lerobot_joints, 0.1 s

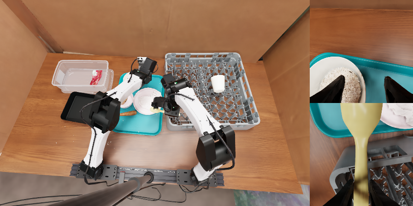R joints 24 104 87 -76 -1 -56, 301 -108 145, -3 1 -100, 99 -16 -3, 18. L joints -25 137 112 -29 -29 -23, 568 73 94, 66 21 -72, 16 -98 -14, 49. Camera 35 -36 872, 40 2 -92, 6 -100 1
{"right_j1.pos": 24.4, "right_j2.pos": 104.2, "right_j3.pos": 87.3, "right_j4.pos": -75.7, "right_j5.pos": -1.4, "right_j6.pos": -55.8, "right_grip.pos": 19, "left_j1.pos": -25.3, "left_j2.pos": 136.8, "left_j3.pos": 111.5, "left_j4.pos": -29.4, "left_j5.pos": -28.9, "left_j6.pos": -23.0, "left_grip.pos": 53}

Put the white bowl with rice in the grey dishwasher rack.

{"right_j1.pos": 19.0, "right_j2.pos": 101.3, "right_j3.pos": 86.7, "right_j4.pos": -76.5, "right_j5.pos": -2.4, "right_j6.pos": -66.4, "right_grip.pos": 0, "left_j1.pos": -25.8, "left_j2.pos": 137.6, "left_j3.pos": 109.3, "left_j4.pos": -28.0, "left_j5.pos": -30.0, "left_j6.pos": -23.4, "left_grip.pos": 52}
